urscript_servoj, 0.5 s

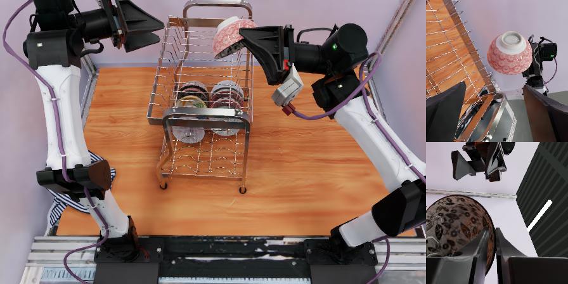R joints 24 85 87 22 -66 -82, 313 -12 530, -2 98 17, -24 -17 96, 6. L joints 6 100 136 -54 68 -40, 350 173 518, 44 -89 -12, -44 -33 84, 75. Camera -189 30 962, 51 3 -86, 1 -100 -3
servoj([0.4174, 1.4850, 1.5263, 0.3908, -1.1447, -1.4244]) # right
rq_move(236) # right
servoj([0.0977, 1.7437, 2.3686, -0.9361, 1.1891, -0.6987]) # left
rq_move(34) # left

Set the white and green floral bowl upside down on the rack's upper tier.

servoj([0.5256, 1.5929, 1.6677, 0.2661, -1.1686, -1.5003]) # right
rq_move(255) # right
servoj([0.0907, 1.7657, 2.4156, -0.9958, 1.2242, -0.6991]) # left
rq_move(33) # left
